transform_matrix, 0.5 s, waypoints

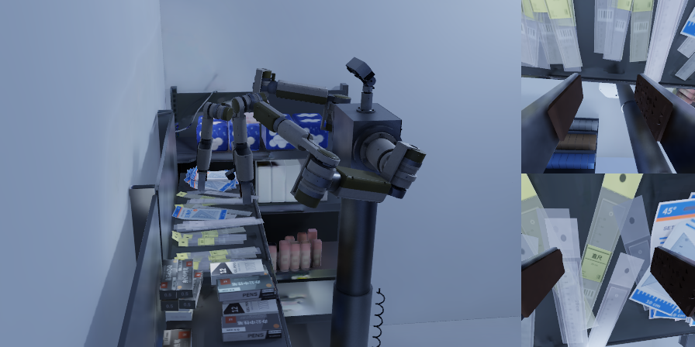R 589 -139 61, 11 -6 -99, -10 -99 5, 83. L 450 243 153, -7 -3 -100, 8 -100 2, 50. Camera 566 1774 793, -10 -93 -34, -99 11 0
right matrix: 0.988 -0.102 0.113 0.589 -0.095 -0.993 -0.064 -0.139 0.119 0.052 -0.992 0.061; gripper: 0.083
left matrix: 0.995 0.080 -0.067 0.450 0.079 -0.997 -0.027 0.243 -0.069 0.022 -0.997 0.153; gripper: 0.050

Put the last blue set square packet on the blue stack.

right matrix: 0.964 -0.162 0.209 0.570 -0.149 -0.986 -0.079 0.026 0.219 0.045 -0.975 0.035; gripper: 0.084
left matrix: 0.995 0.074 -0.068 0.450 0.073 -0.997 -0.028 0.240 -0.070 0.023 -0.997 0.151; gripper: 0.049
